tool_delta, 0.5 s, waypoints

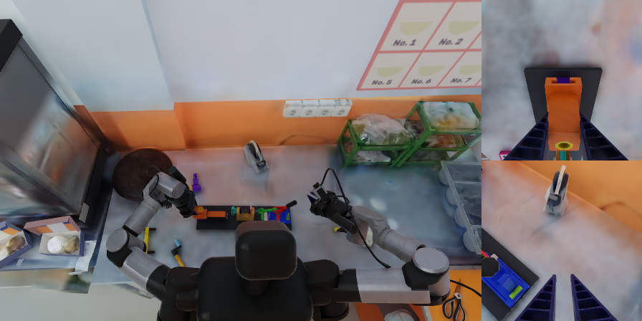R 316 1104 509, -42 58 70, 77 -19 61, 19. L -202 1224 478, 22 97 0, 1 0 100, 32. Camera 1320, 1 85 53, 100 -1 0

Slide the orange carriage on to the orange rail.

R500500500501500500501 L492500504500500498468
